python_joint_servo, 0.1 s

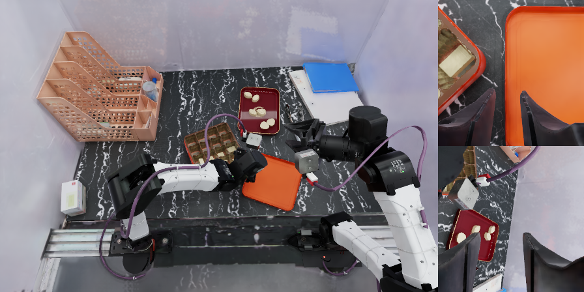R joints 16 46 68 -52 -48 -89, 188 -141 345, 35 87 -34, 49 14 86, 41. L joints -66 100 60 -9 -31 -35, 232 -56 68, 69 -32 -65, -37 -93 7, 26. Camera -195 21 954, 51 2 -86, -1 -100 -3
right.servo_j([0.285, 0.795, 1.185, -0.906, -0.835, -1.549])
right.gripper.move(0.041)
left.servo_j([-1.160, 1.749, 1.050, -0.156, -0.533, -0.605])
left.gripper.move(0.026)

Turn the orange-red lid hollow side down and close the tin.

right.servo_j([0.275, 0.805, 1.182, -0.935, -0.903, -1.579])
right.gripper.move(0.040)
left.servo_j([-1.169, 1.772, 1.032, -0.066, -0.560, -0.593])
